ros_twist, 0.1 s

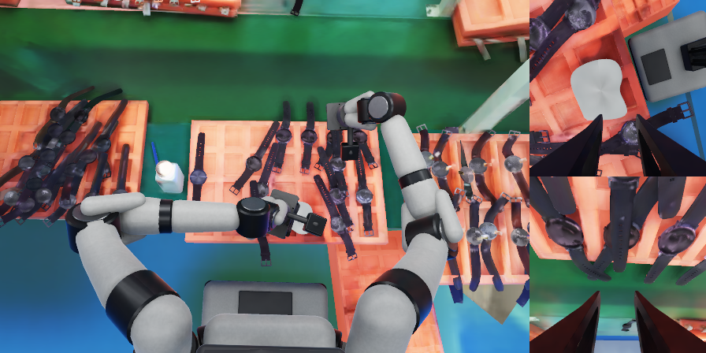R 568 -173 107, 35 4 -94, -11 99 0, 34. L 284 -36 110, -1 -25 -97, -95 31 -7, 35. Camera 53 15 1171, 31 1 -95, 4 -100 1

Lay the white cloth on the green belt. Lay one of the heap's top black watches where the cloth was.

right_twist: {linear: {x: 0.015, y: -0.002, z: -0.016}, angular: {x: 0.00, y: 0.00, z: 0.00}}
right_gripper: {position: 0.033}
left_twist: {linear: {x: 0.000, y: -0.012, z: -0.010}, angular: {x: -0.02, y: 0.00, z: -0.04}}
left_gripper: {position: 0.034}
